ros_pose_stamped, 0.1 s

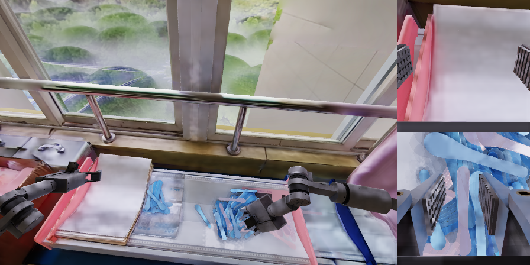R 355 -186 54, 18 21 -96, 82 50 26, 29. L 481 439 161, 72 0 -69, 0 -100 -1, 81. Base. Camera 58 4 808, 72 1 -69, 4 -100 3
right_pose: {position: {x: 0.3550, y: -0.1859, z: 0.0537}, orientation: {x: 0.480, y: 0.866, z: 0.136, w: 0.029}}
right_gripper: {position: 0.0293}
left_pose: {position: {x: 0.4811, y: 0.4389, z: 0.1605}, orientation: {x: -0.920, y: 0.003, z: -0.392, w: 0.003}}
left_gripper: {position: 0.0806}
base: {forward: 0.0000, left: 0.0000, turn_left: 0.000}

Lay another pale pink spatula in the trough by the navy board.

right_pose: {position: {x: 0.3580, y: -0.1839, z: 0.0535}, orientation: {x: 0.479, y: 0.866, z: 0.142, w: 0.033}}
right_gripper: {position: 0.0232}
left_pose: {position: {x: 0.4810, y: 0.4391, z: 0.1608}, orientation: {x: -0.920, y: 0.003, z: -0.392, w: 0.003}}
base: {forward: -0.0002, left: 0.0000, turn_left: 0.000}
